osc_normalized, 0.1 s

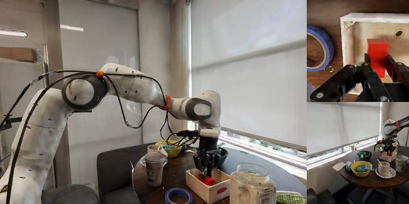R 613 -116 56, -15 -5 -99, 99 -1 -15, 29. Camera 169 -554 402, 44 90 -6, 90 -44 -2

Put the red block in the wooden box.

[-0.001, 0.000, -0.029, 0.000, 0.000, 0.000, 1.00]
